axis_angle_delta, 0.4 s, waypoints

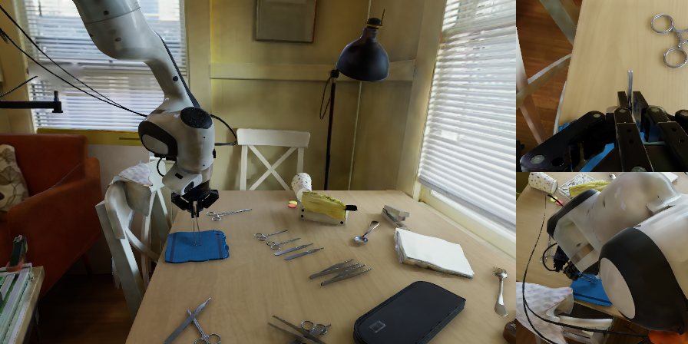R 482 283 58, 11 49 -87, 98 -20 1, 7. Camera 252 -579 432, 43 86 -27, 90 -44 3

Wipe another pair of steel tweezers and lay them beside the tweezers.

position: 0.5 4.4 -0.7; rotation: 0.00 0.11 -0.99 1.1; gripper: 0.0
